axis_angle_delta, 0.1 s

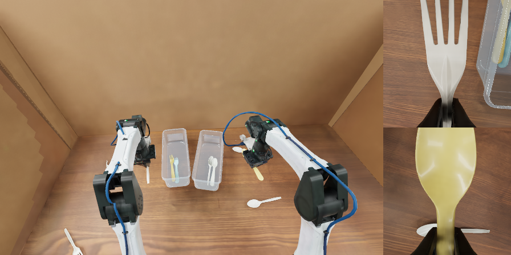R 386 -185 154, 6 -1 -100, 29 -96 3, 14. L 411 276 165, 5 0 -100, 14 -99 1, 7. Camera -53 73 843, 71 0 -71, -3 -100 -4

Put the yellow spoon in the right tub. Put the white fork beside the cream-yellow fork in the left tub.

right position: 2.8 7.2 2.1; rotation: 0.23 -0.41 -0.88 16.3; gripper: 0.0
left position: 4.7 -6.3 0.3; rotation: -0.12 -0.95 -0.29 8.5; gripper: 0.0
